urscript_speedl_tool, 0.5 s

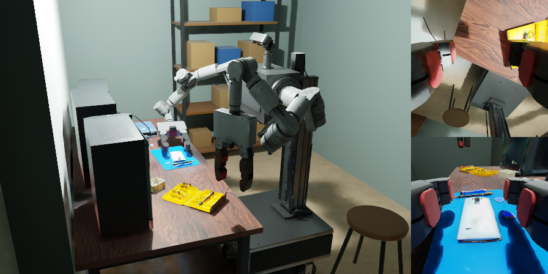R -163 786 1981, 21 16 -97, -98 0 -21, 106. L 110 678 1338, 0 100 1, -68 -1 74, 106. Camera 852, 0 34 94, 100 0 0

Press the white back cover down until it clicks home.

speedl(in_tool([-0.005, 0.000, 0.002, 0.00, 0.00, 0.00]), a=5) # right
rq_move(255) # right
speedl(in_tool([0.000, 0.000, 0.000, 0.00, 0.00, 0.00]), a=5) # left
rq_move(1) # left
